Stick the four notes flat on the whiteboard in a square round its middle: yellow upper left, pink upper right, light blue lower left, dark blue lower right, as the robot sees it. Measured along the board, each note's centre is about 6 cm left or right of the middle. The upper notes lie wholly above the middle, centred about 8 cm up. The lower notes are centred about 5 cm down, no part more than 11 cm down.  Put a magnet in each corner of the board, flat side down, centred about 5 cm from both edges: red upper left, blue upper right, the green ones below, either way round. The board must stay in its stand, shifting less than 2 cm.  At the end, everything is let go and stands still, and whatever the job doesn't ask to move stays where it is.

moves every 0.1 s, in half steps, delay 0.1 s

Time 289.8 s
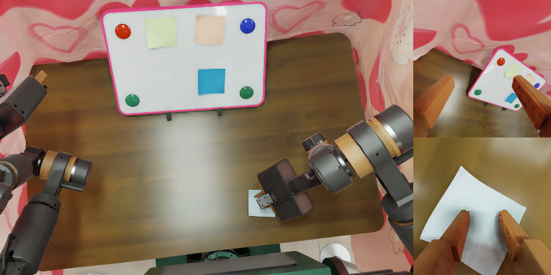C580 R538781252456586477453500588026e550644266 L412692312511565575582451531053e408721272

R507502489
R507502489500496498500
R512500485
R514498485500496500500
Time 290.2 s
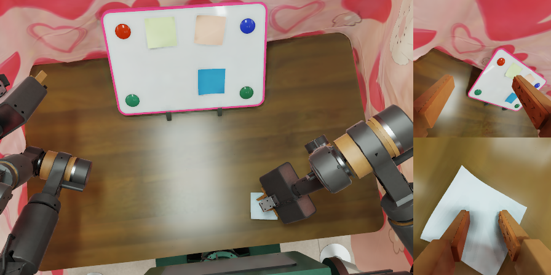C580 R539781249456587476452500587026e550645266 L412692312511565575582451531053e408721272

R514498485
R514500485500496500500
R509500489
R509500489
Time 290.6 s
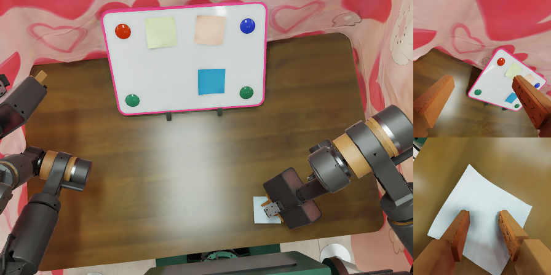C580 R542781246457587474449500586026e550645266 L412692312511565575582451531053e408721272

R512500485500498500500
R512504483500496500500
R512504485500496500500
R514500485
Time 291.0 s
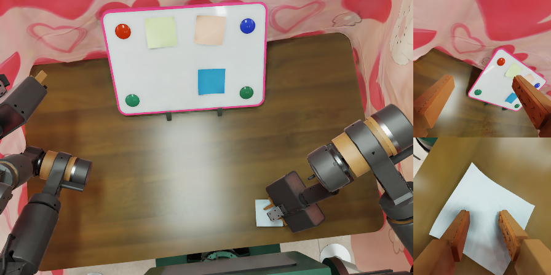C580 R544781244457586474448499585025e550646267 L412692312511565575582451531053e408721272

R500500500
R500500500
R505500494
R502500496
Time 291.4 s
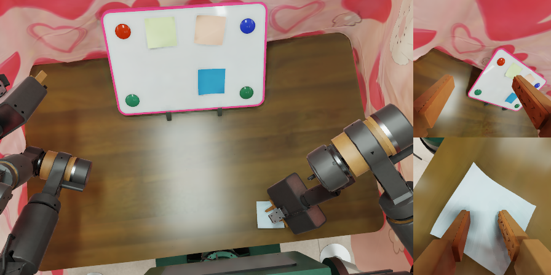C580 R544781243457586474447500585025e550646267 L412692312511565575582451531053e408721272

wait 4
R502498500
R504498500
R504498498
R504498496
R505500494
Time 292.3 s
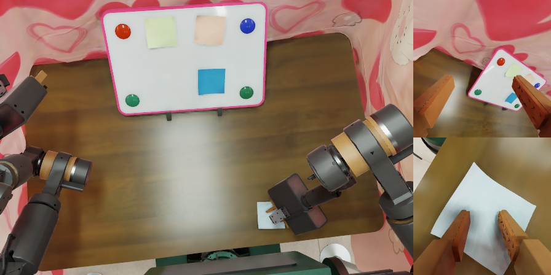C580 R545781242458587473447500585025e550646267 L412692312511565575582451531053e408721272

R507500493500498500500
R509500491500496500500
R511500489500496500500
R512502485500496500500
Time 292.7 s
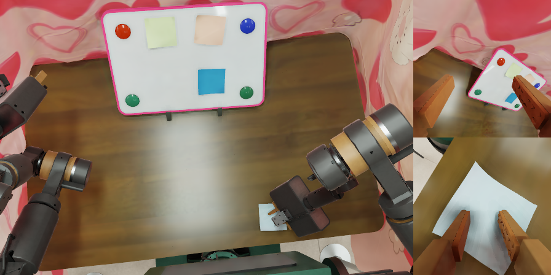C580 R547781240458587472445500583025e550647267 L412692312511565575582451531053e408721272

R509502489
R511500491500498500500
R514498487500496500500
R514498487
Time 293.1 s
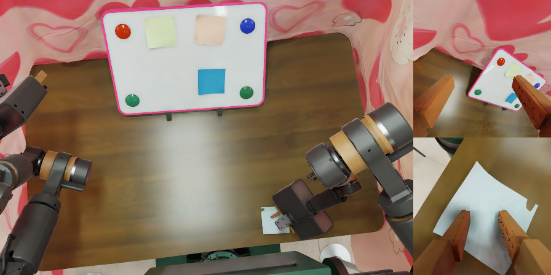C580 R549781238458586472443499582025e550648268 L412692312511565575582451531053e408721272

R516498488500496500500
R516498488
R509500491500498500500
R507502491500496500500
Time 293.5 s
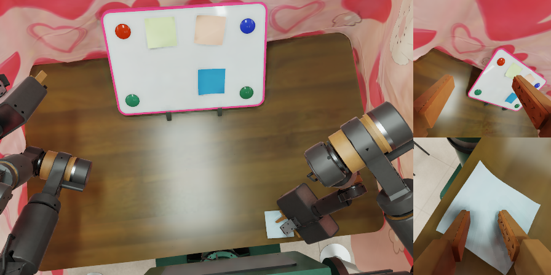C580 R552781235459587471441500580025e550649269 L412692312511565575582451531053e408721272

R509502491
R511500491500498500500
R511498491
R511498493500498498500
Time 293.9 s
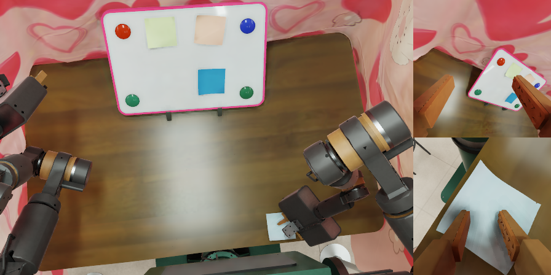C580 R554781234459586470440499580025e550650269 L412692312511565575582451531053e408721272

R509498493500496498500
R507498495
R507500495
R507500495
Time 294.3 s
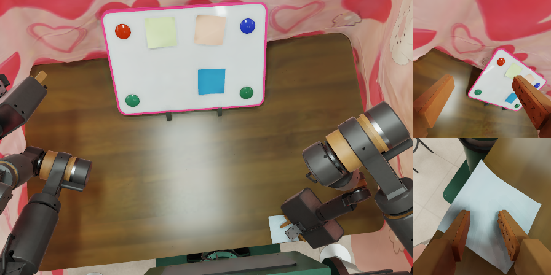C580 R556781232461587469438500578025e549651269 L412692312511565575582451531053e408721272

R504502496500498500500
R502504496
R503502494
R504498496
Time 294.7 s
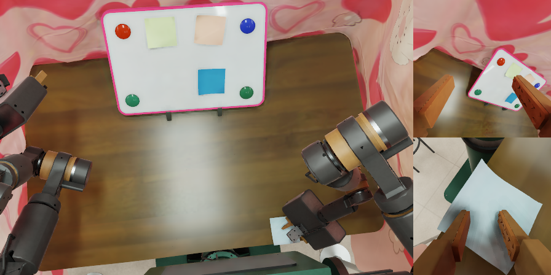C580 R556781231461587469437500578025e549652269 L412692312511565575582451531053e408721272

R506496499500498500500
R506498497
R504500496
R504500496
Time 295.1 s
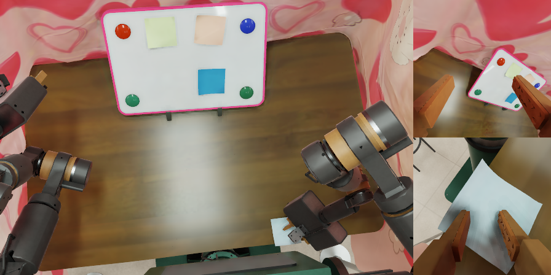C580 R557781231461587468436500577025e549652270 L412692312511565575582451531053e408721272

R504498496
R504498496500498500500
R504500496
R504500498
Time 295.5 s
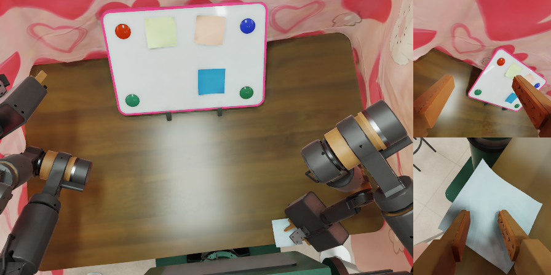C580 R558781230461587468436500577025e549653270 L412692312511565575582451531053e408721272

hold
hold
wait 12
R500500498
hold
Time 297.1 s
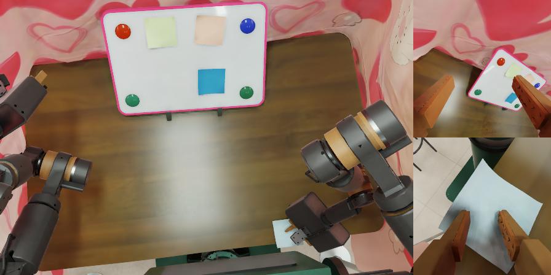C580 R558781230462587468436500577025e549653270 L412692312511565575582451531053e408721272

R499504494
R499504490
R502498486
R503500478
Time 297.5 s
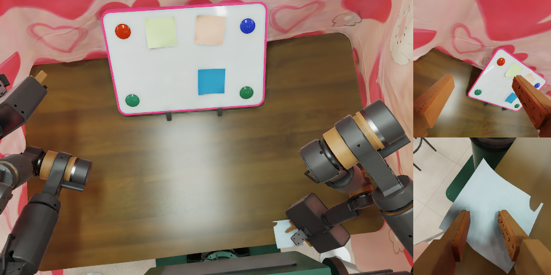C580 R559781229462587469436499577025e549654270 L412692312511565575582451531053e408721272

R504498484
hold
R498490498
R496482498
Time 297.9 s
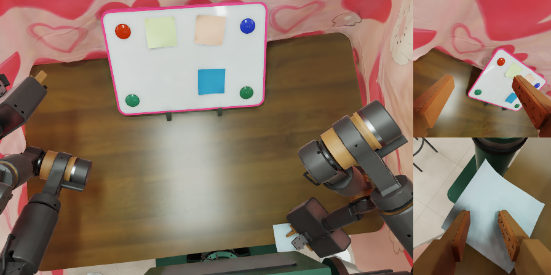C580 R559780227462587469436500577025e549653269 L412692312511565575582451531053e408721272

R498474498498500500540
R498466498500500500540
R496458500502500500537
R498450500500500500525
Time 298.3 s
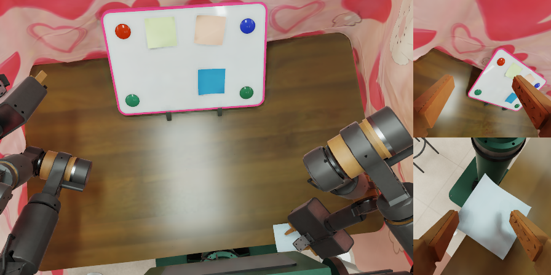C580 R559773226462587468436500577058e549646265 L412692312511565575582451531053e408721272

R498470502500500500514
R498494504
hold
hold
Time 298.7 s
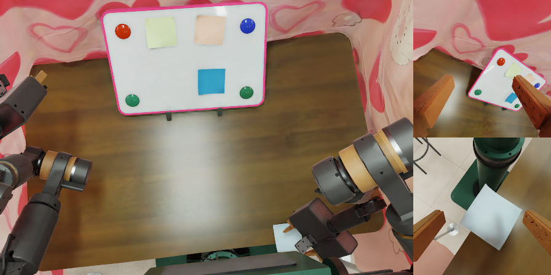C580 R559769226462587468436501577072e550640261 L412692312511565575582451531053e408721272

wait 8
Re500500500
R500500498502496502500e500504502
R500502496504492504500e499506506
R500502496505490507500e499510508
R501502494507486509500e499512510
R503502492509482509500e499516510
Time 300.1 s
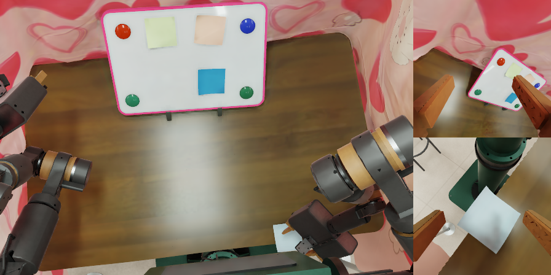C580 R558770225460586468430494571072e550642263 L412692312511565575582451531053e408721272

R503502490511480511500e499518512
R503504490511478511500e498522514
R503506492513476512500e498522514
R503506494515476514500e498524516
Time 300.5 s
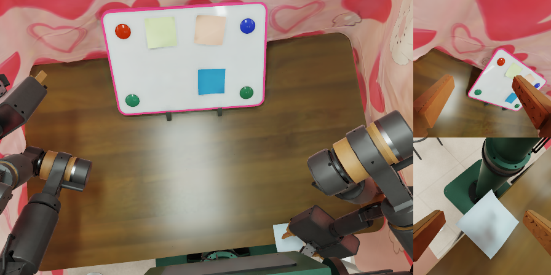C580 R558770223458585469420481557072e549646266 L412692312511565575582451531053e408721272

R505504493517474514500e498526516
R505504493519474512500e498524514
R507506495519474510500e499524512
R507506495517472510500e498526514
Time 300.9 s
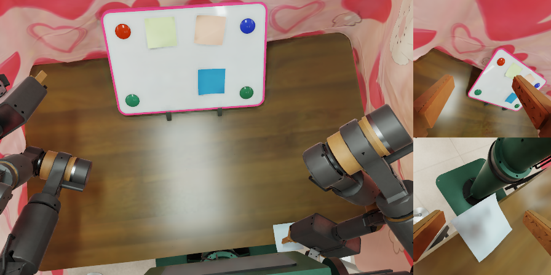C580 R559771222455585472413467537072e549651269 L412692312511565575582451531053e408721272

R506506497517472510500e498526514
R508506499519474510500e498530514
R510506497519476508500e498530514
R508508497517478506500e499526512
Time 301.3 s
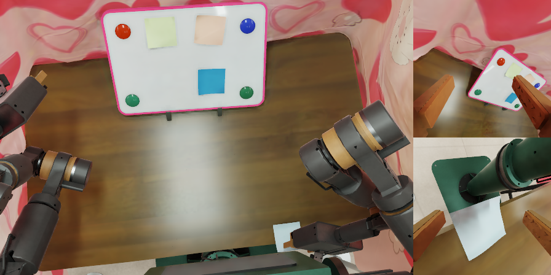C580 R561773222454585475411457513072e549656271 L412692312511565575582451531053e408721272

R508506499515478506500e499524510
R508504499515480506500e499520508
R506504501513482506500e499520506
R506504499510486503500e500512504
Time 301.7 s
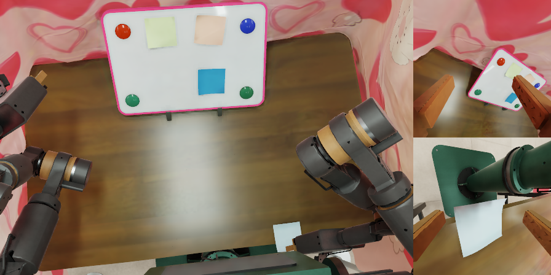C580 R562774222454586477412452495072e549660273 L412692312511565575582451531053e408721272

R506504501508490501500e500510504
R502502500504494500500e500504502
Re500502500
hold
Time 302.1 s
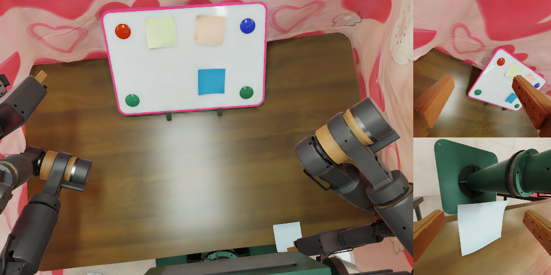C580 R563774222455586478413452490072e549662273 L412692312511565575582451531053e408721272

hold
hold
hold
R500502498
R498504498
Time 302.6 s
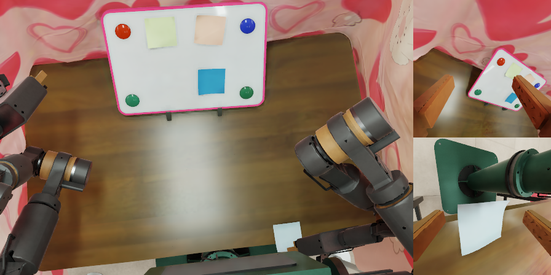C580 R563774222455586479413452489072e549662273 L412692312511565575582451531053e408721272

R498504498500500502500
R498504498e505518511
R500506498
R498506498500500502500
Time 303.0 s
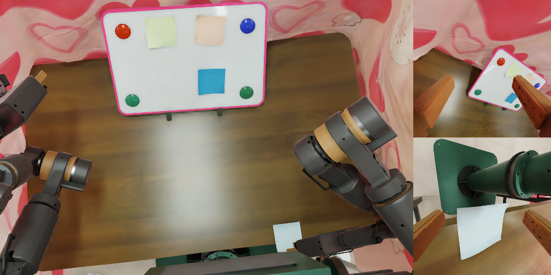C580 R563775221454586478413451489072e549664274 L412692312511565575582451531053e408721272

R498504498
R498504500
R496506500
R496506500
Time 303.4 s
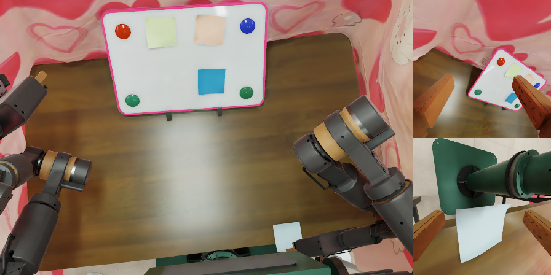C580 R562776221453586479414451489072e549666275 L412692312511565575582451531053e408721272

R498504500
R498504498
R496504498
R496504500
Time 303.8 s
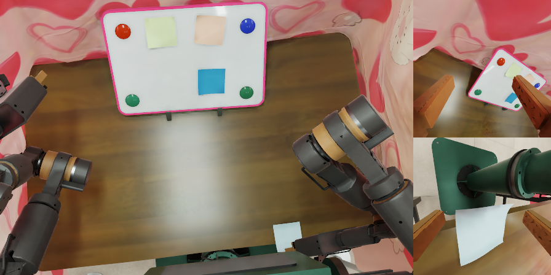C580 R562777221453586479414451490072e549666275 L412692312511565575582451531053e408721272

R496506500
R498504500
R498502500
R498504500
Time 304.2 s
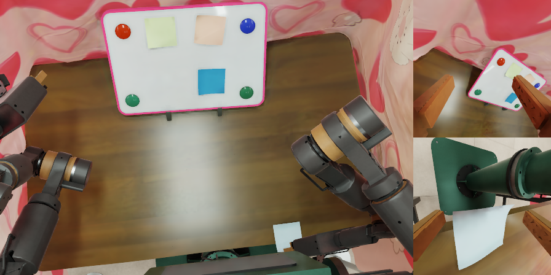C580 R561778221453586478414451490072e549667275 L412692312511565575582451531053e408721272

R496506500
R496504500
R496504500
R496504500
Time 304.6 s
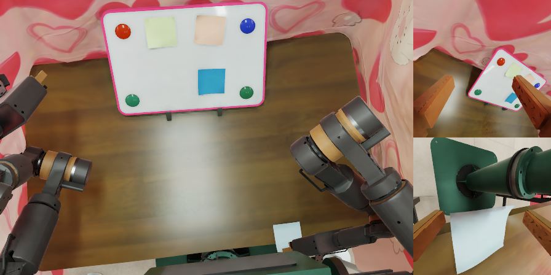C580 R560779221453586479414451489072e548667274 L412692312511565575582451531053e408721272

R496504498
R496504498
R496504500
R498506500
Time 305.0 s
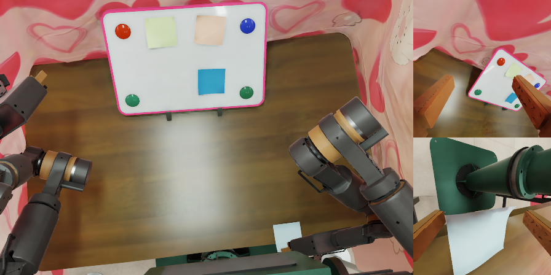C580 R559780221453586478414451489072e548668274 L412692312511565575582451531053e408721272

R496506500
R496504498
R496504500
R496504500
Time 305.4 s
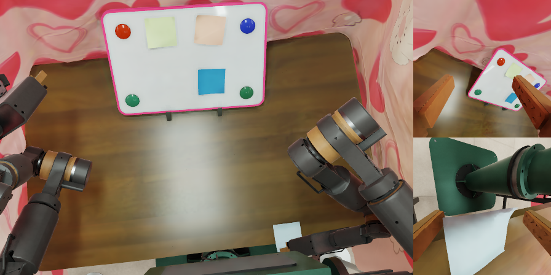C580 R559781221453586478414451489072e547668274 L412692312511565575582451531053e408721272

R496504500
R496504500
R496504498
R496504498
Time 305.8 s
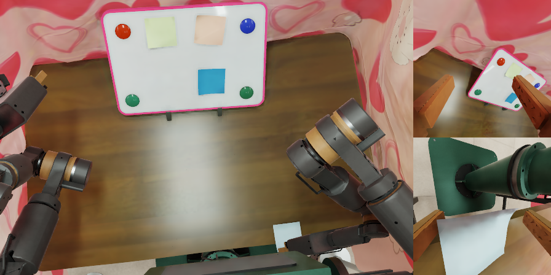C580 R558782221453586479414451490072e547668273 L412692312511565575582451531053e408721272

R496504500
R496504500
R498504500
R498504500
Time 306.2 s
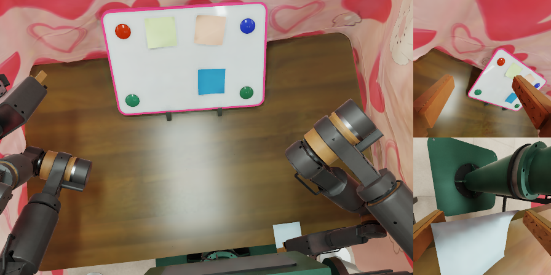C580 R557782221453586478414451489072e546669273 L412692312511565575582451531053e408721272

R496504500
R496504500
R496504500
R496504498
